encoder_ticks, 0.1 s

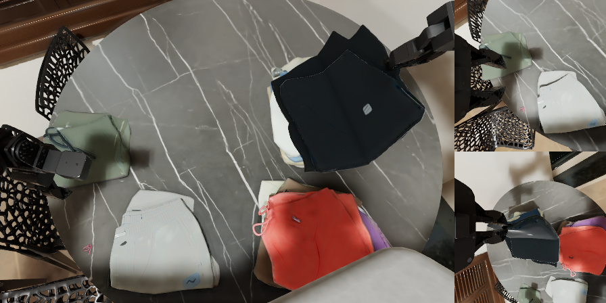R joints -115 -58 94 -77 9 -72 75, 511 -308 395, 32 9 -94, -5 100 8, 10. L joints -103 77 -117 -102 1 10 -65, 448 412 147, 9 -3 -100, -95 28 -10, 46. Camera 164 62 844, 41 -5 -91, -12 -99 0
744,1392,3119,1177,2146,1226,2901,10,879,2919,713,893,2056,2164,1312,46

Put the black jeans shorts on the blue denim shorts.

748,1375,3137,1165,2208,1249,2836,0,879,2919,713,893,2056,2164,1312,46
